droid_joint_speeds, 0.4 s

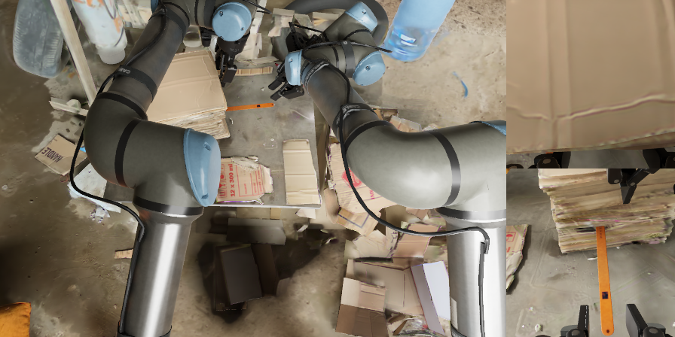R joints -73 -140 -60 -67 130 -86, 759 -38 110, -14 65 -75, 98 22 1, 35. L joints -99 -148 -34 -97 105 -117, 793 126 121, -10 31 -95, 96 29 0, 66. Camera 35 -30 923, 50 3 -87, 8 -100 1

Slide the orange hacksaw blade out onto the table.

[0.00, -0.03, -0.01, 0.03, 0.04, 0.00, 0.59, -0.04, -0.02, 0.00, -0.01, 0.05, -0.05, 0.19]
